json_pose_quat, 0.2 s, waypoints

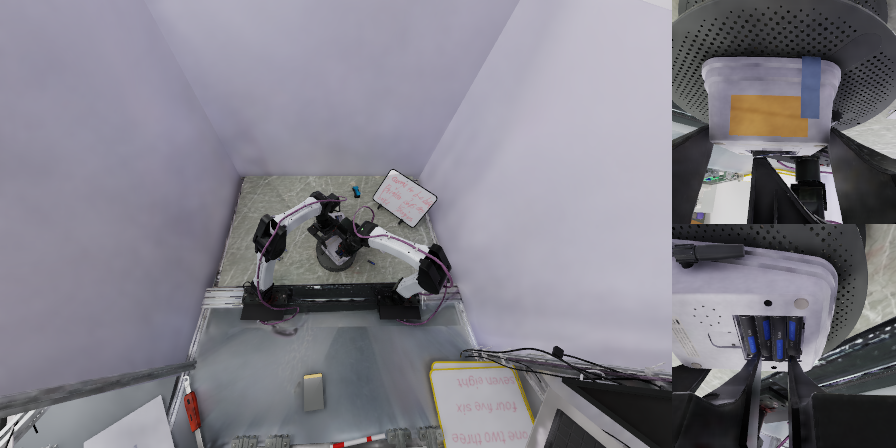R 179 -42 124, 19 15 -97, -73 -64 -24, 18. L 242 9 120, -16 -13 -98, 67 -74 -1, 84. Camera -160 12 972, 50 -3 -87, 1 -100 3
{"right": {"position": [0.179, -0.042, 0.124], "rotation": [0.108, -0.903, 0.412, -0.055], "gripper": 0.018}, "left": {"position": [0.242, 0.009, 0.120], "rotation": [0.033, 0.928, 0.357, -0.101], "gripper": 0.084}}

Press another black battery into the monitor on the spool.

{"right": {"position": [0.176, -0.041, 0.125], "rotation": [0.116, -0.903, 0.411, -0.048]}, "left": {"position": [0.243, 0.022, 0.093], "rotation": [-0.014, 0.928, 0.362, -0.090], "gripper": 0.043}}
